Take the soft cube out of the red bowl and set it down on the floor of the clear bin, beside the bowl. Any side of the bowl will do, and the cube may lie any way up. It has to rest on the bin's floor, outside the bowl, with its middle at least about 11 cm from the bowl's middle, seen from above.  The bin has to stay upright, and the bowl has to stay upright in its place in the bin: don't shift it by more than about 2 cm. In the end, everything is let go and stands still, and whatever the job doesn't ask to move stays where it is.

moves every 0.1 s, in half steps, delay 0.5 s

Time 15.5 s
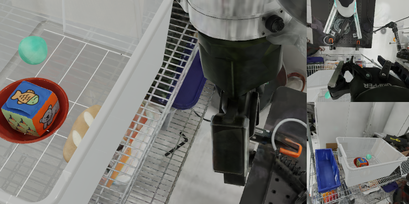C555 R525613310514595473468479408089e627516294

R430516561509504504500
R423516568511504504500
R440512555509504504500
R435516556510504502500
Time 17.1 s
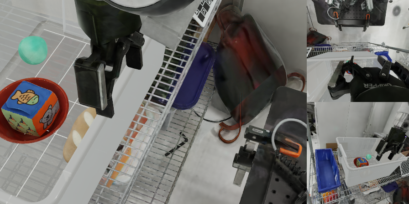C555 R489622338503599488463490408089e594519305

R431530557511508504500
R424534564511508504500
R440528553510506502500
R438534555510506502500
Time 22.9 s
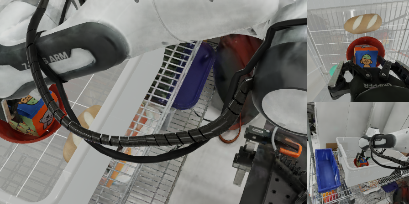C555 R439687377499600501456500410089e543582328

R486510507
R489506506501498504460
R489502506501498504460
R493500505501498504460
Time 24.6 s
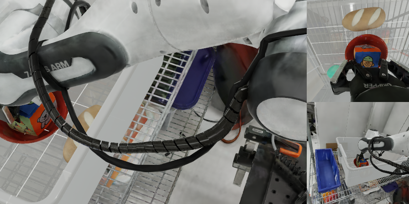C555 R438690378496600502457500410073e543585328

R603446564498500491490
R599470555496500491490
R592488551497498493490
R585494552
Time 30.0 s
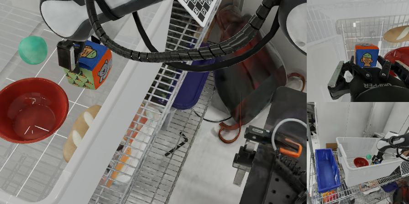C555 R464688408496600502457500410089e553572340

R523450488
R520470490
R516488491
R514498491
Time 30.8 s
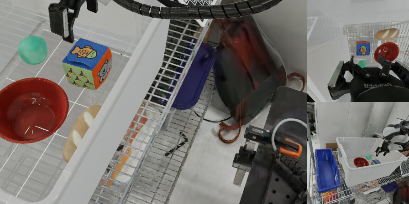C555 R465663407495600502457499410089e558558336

R506498499
hold
hold
R497502504
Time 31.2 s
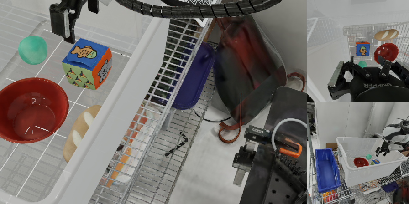C555 R466663407496600501457499410089e558557336

R497504505
R497504505
R499502506
R497502504
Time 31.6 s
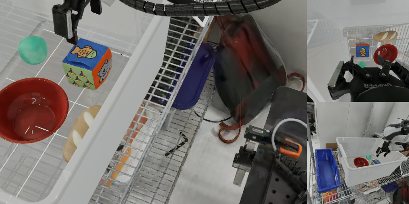C555 R467663406496600500457499410089e558556336

hold
hold
hold
hold
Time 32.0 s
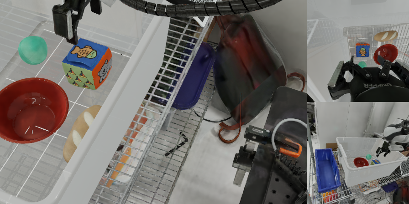C555 R467663406496600501457499410089e559556336

hold
hold
hold
hold
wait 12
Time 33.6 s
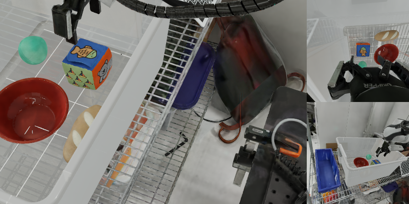C555 R467664406496600502458500409089e558556336

done
